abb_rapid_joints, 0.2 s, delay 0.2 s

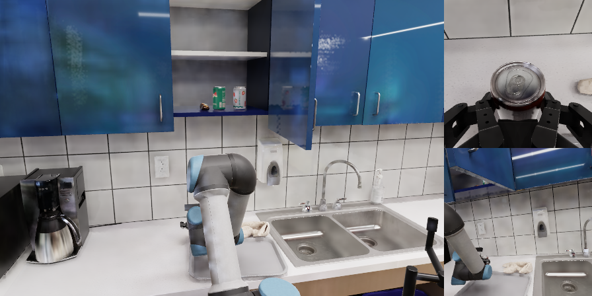R joints -175 -52 115 -206 -97 5, 687 159 72, 80 -6 -59, -7 -100 0, 54. Camera -686 313 784, 95 -20 -22, -21 -98 0
MoveAbsJ [-175.4,-52.4,114.8,-206.1,-97.0,5.2], vmax, fine, tool0;
g_MoveTo 53.9;

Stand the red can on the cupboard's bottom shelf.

MoveAbsJ [-175.5,-53.7,115.0,-205.8,-97.0,5.2], vmax, fine, tool0;
g_MoveTo 13.9;
